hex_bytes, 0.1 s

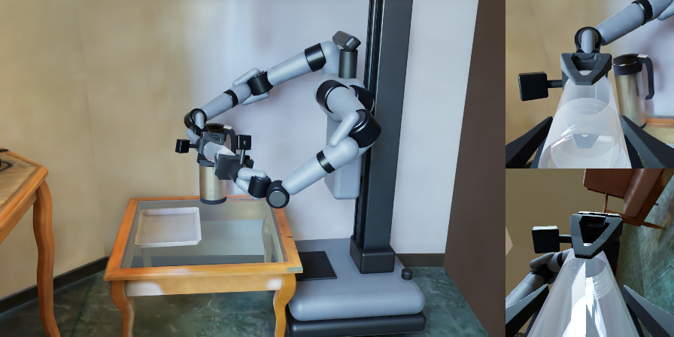R -103 546 1619, 45 -6 -89, -17 98 -15, 62. L -84 543 1588, -41 -14 90, 88 19 43, 55. Camera 880, 0 34 94, 100 0 0

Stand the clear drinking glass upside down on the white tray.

8007FA8018097EF804001800800800800800800D9D
